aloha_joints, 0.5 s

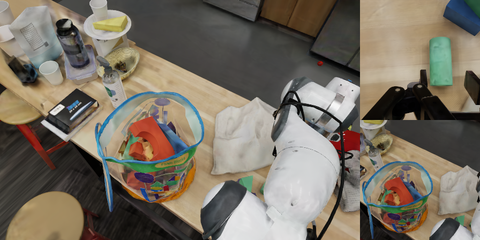R joints -25 48 11 -59 -8 74 1, 578 -201 89, -52 14 -84, 27 96 -2, 50. Camera 147 -10 882, 50 22 -83, 41 -91 0
[-0.432, 0.831, 0.190, -1.031, -0.134, 1.291, 0.020, 0.57]

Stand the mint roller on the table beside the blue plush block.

[-0.418, 0.866, 0.186, -0.853, -0.130, 1.128, -0.003, 0.58]
